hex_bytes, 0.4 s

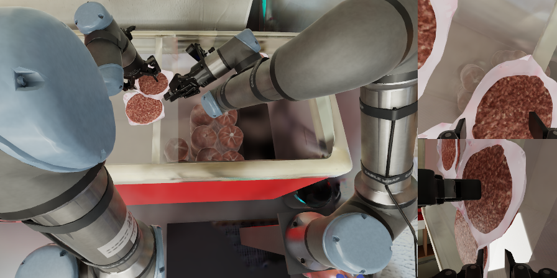R -78 717 419, -78 55 -32, 50 84 21, 26. L -158 716 464, 21 97 11, 86 -24 45, 70. Camera 722, 7 93 36, 100 -7 0

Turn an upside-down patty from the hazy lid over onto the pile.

800800800800800800B537FB7F97F180080080032D
